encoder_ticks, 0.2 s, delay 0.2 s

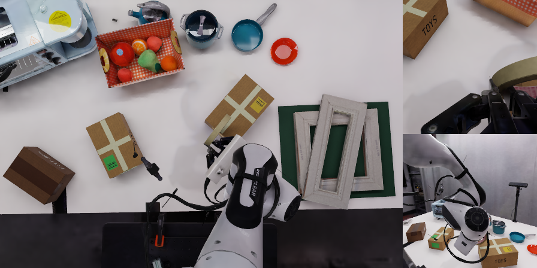R joints 18 8 -40 -147 83 133 36, 466 -65 161, 45 53 -72, 77 -63 2, 13. Camera 441 -23 1165, 6 -2 -100, 0 -100 2
2254,2143,1591,375,2996,3562,2462,13

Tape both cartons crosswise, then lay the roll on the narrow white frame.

2262,2082,1580,334,2976,3585,2480,0
